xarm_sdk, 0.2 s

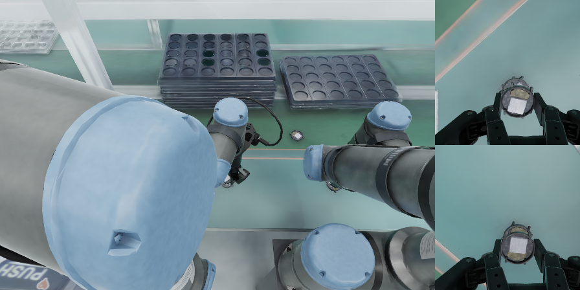R 264 -362 44, 0 -1 -100, -73 68 -1, 42. L 271 -17 44, 0 0 -100, -63 -78 0, 43. Camera -112 2 795, 56 1 -83, 1 -100 -1
right.set_servo_cartesian([263.9, -361.6, 43.6, -179.7, -0.2, -132.8])
right.set_gripper_position(410)
left.set_servo_cartesian([270.9, -17.0, 43.7, -179.8, 0.1, -38.9])
left.set_gripper_position(414)

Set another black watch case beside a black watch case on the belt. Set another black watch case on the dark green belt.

right.set_servo_cartesian([267.2, -361.5, 43.8, -179.7, -0.2, -132.8])
right.set_gripper_position(241)
left.set_servo_cartesian([274.3, -18.6, 44.1, -179.8, 0.0, -36.8])
left.set_gripper_position(241)
